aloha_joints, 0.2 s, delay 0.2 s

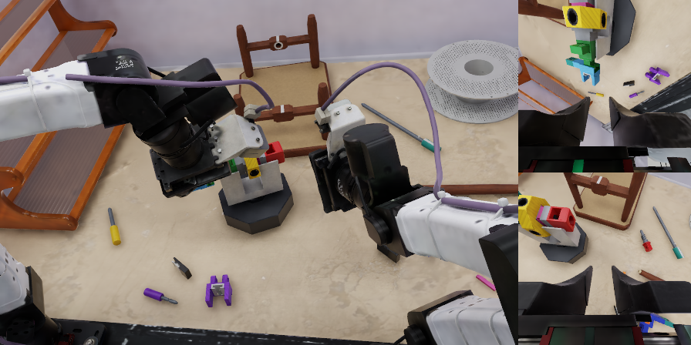R joints 29 60 18 17 -1 0, 275 -150 96, 78 45 -44, 49 -87 -1, 39. L joints -60 93 83 -67 -22 11, 214 77 173, 41 1 -91, -85 -37 -38, 39. Camera -250 -196 701, 65 21 -73, 14 -98 -16
[-1.043, 1.626, 1.454, -1.167, -0.375, 0.193, 0.45, 0.500, 1.051, 0.311, 0.299, -0.025, 0.002, 0.44]

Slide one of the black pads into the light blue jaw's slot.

[-1.114, 1.601, 1.385, -1.227, -0.245, 0.469, 0.45, 0.500, 1.052, 0.311, 0.299, -0.025, 0.002, 0.44]
